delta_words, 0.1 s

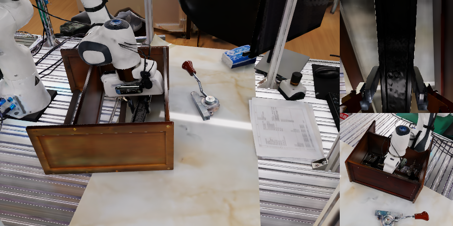R -104 728 829, 14 99 -2, 98 -14 -13, 45. Camera 782, 0 67 74, 100 0 0

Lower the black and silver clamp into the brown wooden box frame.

R left 8 down 9 away 8 ccw 1 tipleft 1 close 45
